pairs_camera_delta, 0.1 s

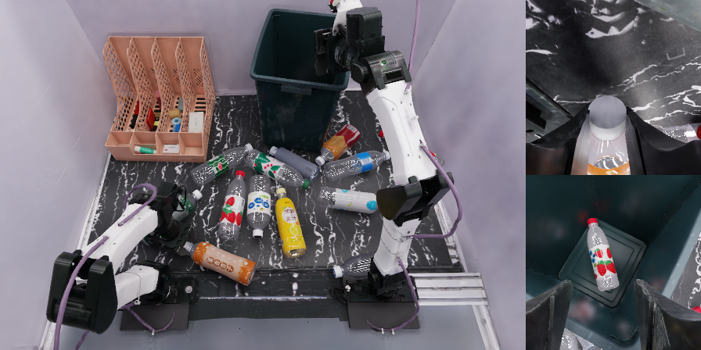R 165 -299 813, -24 -54 81, 96 -27 11, 53. L -225 212 947, 1 52 85, 38 -79 48, 28. Camera 954, -2 -51 -86

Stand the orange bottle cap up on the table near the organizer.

R: grip=+1 | L: position x=+0 y=-23 z=-36 rotation rx=-0.3 ry=-0.1 rz=-0.4 grip=-28
